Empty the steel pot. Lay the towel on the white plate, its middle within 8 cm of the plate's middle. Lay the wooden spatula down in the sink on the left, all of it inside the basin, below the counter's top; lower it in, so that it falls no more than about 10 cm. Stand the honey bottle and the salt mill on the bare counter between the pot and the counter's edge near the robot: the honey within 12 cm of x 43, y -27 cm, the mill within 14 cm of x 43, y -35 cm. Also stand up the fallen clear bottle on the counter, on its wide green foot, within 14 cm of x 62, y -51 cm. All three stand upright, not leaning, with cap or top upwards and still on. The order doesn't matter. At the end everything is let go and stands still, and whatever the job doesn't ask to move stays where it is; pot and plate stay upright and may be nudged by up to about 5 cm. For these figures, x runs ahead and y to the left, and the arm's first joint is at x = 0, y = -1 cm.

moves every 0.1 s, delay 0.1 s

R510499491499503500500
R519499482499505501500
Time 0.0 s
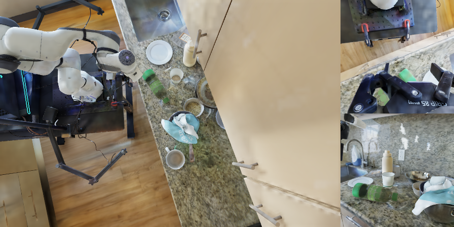C580 R436792364479596518506483598091e338683351

R530498472498509501500
R538499464497511501500
R541499460496512502500
R533500469496509502500
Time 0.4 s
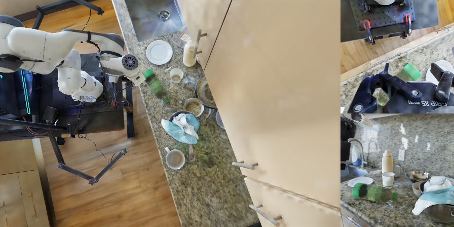C580 R443791357481596519514483598091e344682351

R533500469496509502500
R535500468496510502500
R539499463495511502500
R532499468496509501500
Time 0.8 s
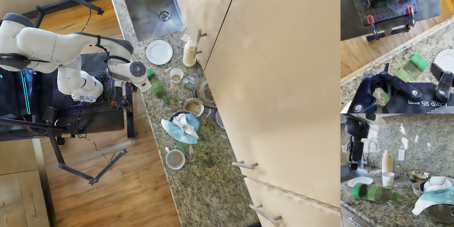C580 R452790349481596519522485596091e354680351

R534500467496509501500
R535500466496510501500
R538499463496511501500
R532499468496509501500
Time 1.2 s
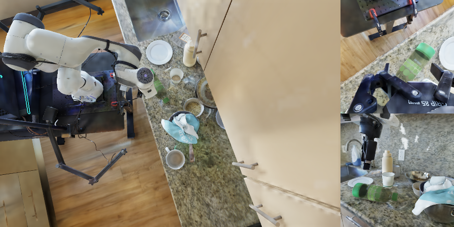C580 R461790341482597519530487594091e363679351

R533499467497509500500
R534499466497510500500
R538498463497511499500
R532498470498510499500
